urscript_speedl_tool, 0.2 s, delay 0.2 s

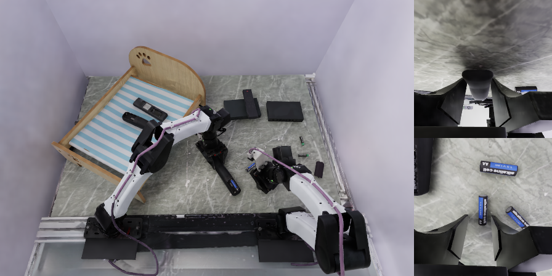R 230 939 344, -36 87 33, 69 2 72, 40. L 57 941 427, 13 97 -21, 86 0 51, 41. Camera 958, 1 86 50, 100 -2 0

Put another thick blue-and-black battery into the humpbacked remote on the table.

speedl(in_tool([-0.013, -0.005, 0.002, 0.00, -0.07, -0.01]), a=5) # right
rq_move(136) # right
speedl(in_tool([0.000, 0.000, 0.000, 0.00, 0.00, 0.00]), a=5) # left
rq_move(255) # left
